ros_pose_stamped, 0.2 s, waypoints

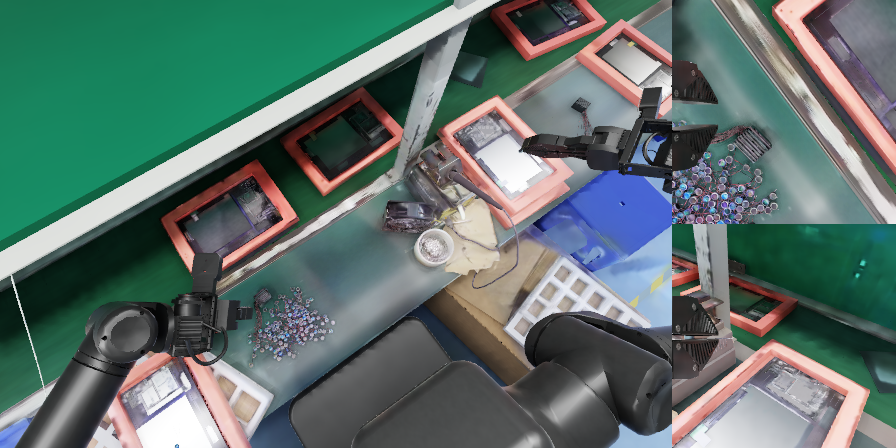R 319 -587 201, 73 33 -60, -46 -41 -79, 3. L 390 167 80, 7 -8 -99, -60 -80 2, 20. Camera 207 20 924, 26 -18 -95, -56 -83 0
right_pose: {position: {x: 0.3190, y: -0.5869, z: 0.2014}, orientation: {x: -0.795, y: 0.411, z: -0.275, w: 0.352}}
right_gripper: {position: 0.0029}
left_pose: {position: {x: 0.3897, y: 0.1666, z: 0.0796}, orientation: {x: 0.948, y: -0.315, z: 0.047, w: 0.026}}
left_gripper: {position: 0.0199}

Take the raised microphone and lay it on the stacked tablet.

right_pose: {position: {x: 0.3189, y: -0.6084, z: 0.1868}, orientation: {x: -0.782, y: 0.444, z: -0.272, w: 0.342}}
right_gripper: {position: 0.0000}
left_pose: {position: {x: 0.3881, y: 0.1739, z: 0.0741}, orientation: {x: 0.951, y: -0.308, z: 0.034, w: 0.018}}
left_gripper: {position: 0.0209}
